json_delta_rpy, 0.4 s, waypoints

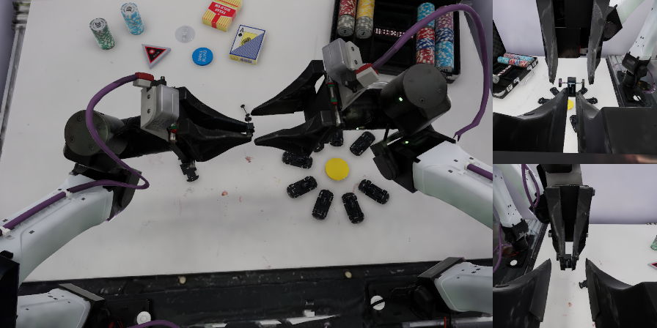R 243 -14 290, -3 99 13, 100 3 0, 46. L 242 18 271, 1 -98 18, -100 -2 -1, 9. Camera -24 28 803, 37 -2 -93, -7 -100 0

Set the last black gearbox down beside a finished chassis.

{"right": {"position": {"x": 0.8, "y": 11.1, "z": 1.1}, "rotation": {"roll": 0.0, "pitch": 0.1, "yaw": -0.1}, "grip": 0.57}, "left": {"grip": 0.00}}
